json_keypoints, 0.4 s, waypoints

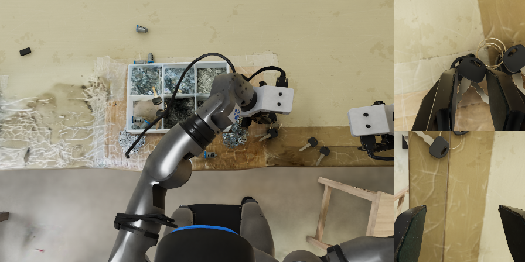R 262 -304 68, -4 28 -96, 100 7 -2, 55. L 313 -128 26, -12 -57 -81, -98 18 1, 22. Camera 138 -1 690, 21 5 -98, 0 -100 -5
{"right": {"points": [266.4, -338.1, 182.9, 224.7, -306.5, 68.6, 299.3, -301.3, 67.3]}, "left": {"points": [326.6, -59.8, 123.7, 292.2, -124.2, 26.3, 333.1, -131.9, 25.8]}}

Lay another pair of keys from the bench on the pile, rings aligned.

{"right": {"points": [266.2, -338.3, 182.6, 224.6, -306.8, 68.3, 299.1, -301.6, 67.0]}, "left": {"points": [326.8, -59.2, 120.7, 303.1, -124.4, 22.3, 322.7, -128.0, 22.0]}}
